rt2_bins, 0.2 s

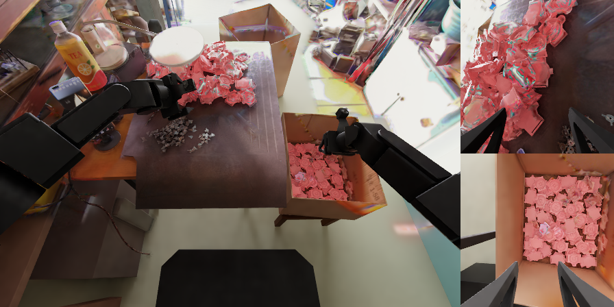R 581 -303 329, 31 12 -94, 1 -99 -13, 44. L 688 162 462, 63 -46 -62, -77 -28 -57, 71. Base. Camera 218 25 921, 50 0 -86, 0 -100 0

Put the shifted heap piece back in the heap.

0 128 128 128 128 128 128 141 120 125 128 127 128 127 72 128 128 128
